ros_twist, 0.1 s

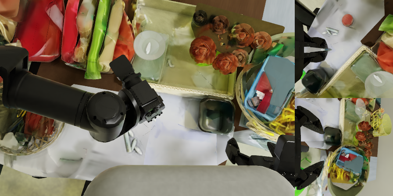R 272 -221 182, 57 10 -81, 16 -99 -1, 92. L 276 63 123, 2 -9 -100, 74 -67 8, 6. Camera 161 43 955, 19 5 -98, 27 -96 0

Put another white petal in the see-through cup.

right_twist: {linear: {x: 0.000, y: 0.000, z: 0.000}, angular: {x: 0.00, y: 0.00, z: 0.00}}
right_gripper: {position: 0.092}
left_twist: {linear: {x: 0.145, y: 0.046, z: 0.061}, angular: {x: 0.02, y: -0.17, z: 0.07}}
left_gripper: {position: 0.000}
